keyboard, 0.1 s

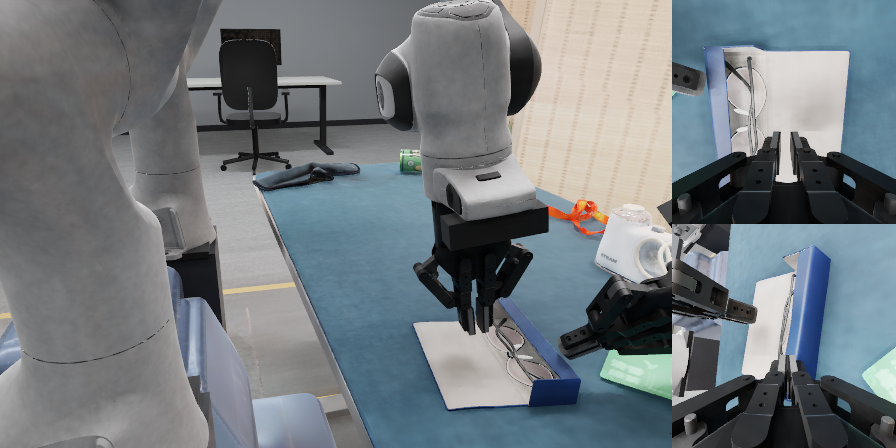R 259 296 408, -70 66 28, 72 67 20, 1. L 163 295 457, 17 99 1, -98 17 -9, 10. Camera 353, 0 37 93, 100 0 0

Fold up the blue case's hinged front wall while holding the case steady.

R> x1 L> a8 j1 x6
